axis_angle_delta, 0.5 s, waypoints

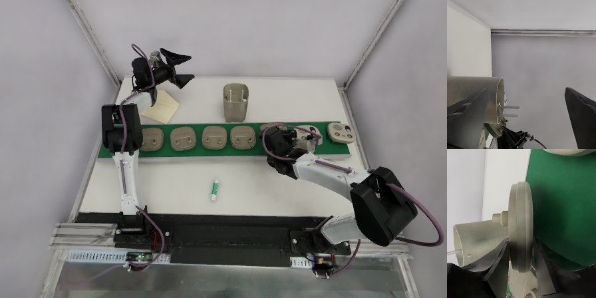R 366 -155 123, 84 -30 -45, -53 -23 -82, 25. L 616 197 211, 69 -73 -1, 3 0 100, 88. Camera -124 11 844, 50 3 -87, 5 -100 -1

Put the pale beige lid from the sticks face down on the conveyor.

right position: -1.6 0.0 -2.4; rotation: 0.61 -0.77 0.21 1.9; gripper: 4.5
left position: 0.0 0.0 0.0; rotation: 0.29 -0.92 -0.26 0.1; gripper: 8.8
